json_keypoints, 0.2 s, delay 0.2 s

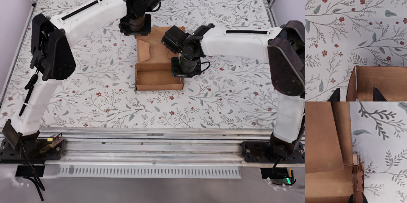R 290 -109 42, 23 1 -97, 3 -100 0, 8. L 422 70 129, 45 6 -89, 4 -100 -5, 40. Camera -179 13 750, 45 -1 -90, 1 -100 2
{"right": {"points": [262.8, -109.8, 159.1, 289.4, -95.0, 42.2, 290.4, -123.3, 42.3]}, "left": {"points": [368.1, 63.2, 236.2, 422.8, 40.5, 127.6, 420.5, 100.0, 130.4]}}

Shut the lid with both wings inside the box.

{"right": {"points": [262.8, -109.8, 159.1, 289.4, -95.5, 42.2, 290.3, -123.0, 42.2]}, "left": {"points": [369.0, 61.8, 231.5, 422.4, 39.9, 122.1, 420.2, 99.6, 125.4]}}
